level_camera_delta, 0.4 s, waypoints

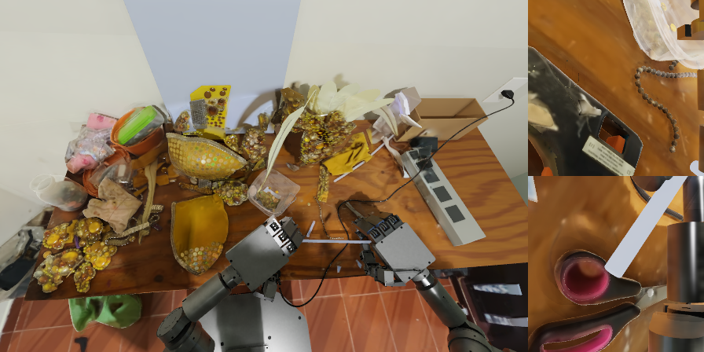R 332 626 124, -19 94 27, 8 29 -95, 0, tips -61 -83 121, -60 -94 119, -31 -88 84, -6 -90 65. L 94 612 101, 22 96 19, 43 -27 86, 31, tips -59 89 123, -60 125 120, -37 149 126, -11 105 33. Camera 674, 8 90 44, 100 -9 0

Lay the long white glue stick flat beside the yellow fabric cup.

Rt500500500 L477484451493494499503t500500500i500500500m500500500r500500500
